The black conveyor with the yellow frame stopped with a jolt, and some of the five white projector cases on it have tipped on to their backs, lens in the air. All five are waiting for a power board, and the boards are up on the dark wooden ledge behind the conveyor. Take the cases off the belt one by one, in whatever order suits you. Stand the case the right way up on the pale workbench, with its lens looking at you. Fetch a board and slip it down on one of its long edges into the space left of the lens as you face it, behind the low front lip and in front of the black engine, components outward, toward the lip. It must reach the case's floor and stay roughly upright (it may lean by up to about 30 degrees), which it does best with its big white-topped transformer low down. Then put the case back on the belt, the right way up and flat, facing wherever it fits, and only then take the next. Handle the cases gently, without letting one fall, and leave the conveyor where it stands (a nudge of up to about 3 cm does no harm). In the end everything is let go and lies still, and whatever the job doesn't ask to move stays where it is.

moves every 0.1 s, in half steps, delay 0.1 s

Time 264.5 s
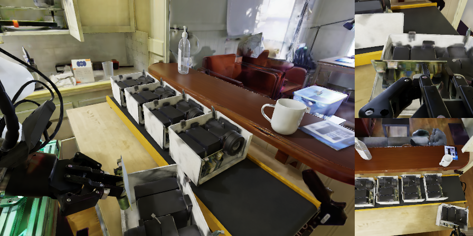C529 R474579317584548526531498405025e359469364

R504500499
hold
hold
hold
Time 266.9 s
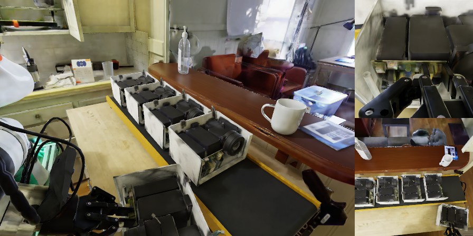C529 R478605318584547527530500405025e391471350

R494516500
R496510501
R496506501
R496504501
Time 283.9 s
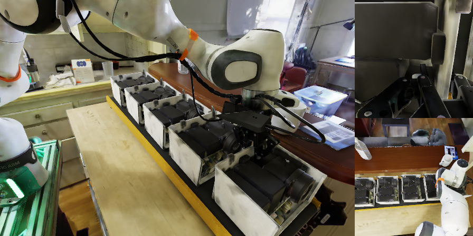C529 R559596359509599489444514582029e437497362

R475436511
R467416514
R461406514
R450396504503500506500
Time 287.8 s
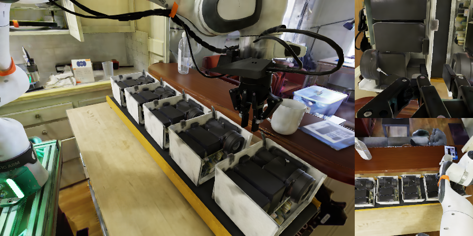C529 R550567358507599489444513582029e426486363

hold
hold
hold
hold
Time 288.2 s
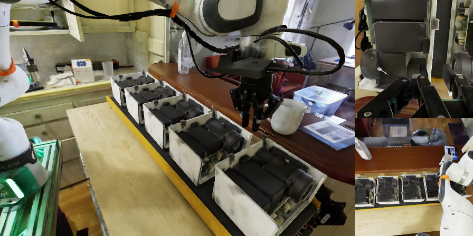C529 R550567358507599489444513582029e426486363

done
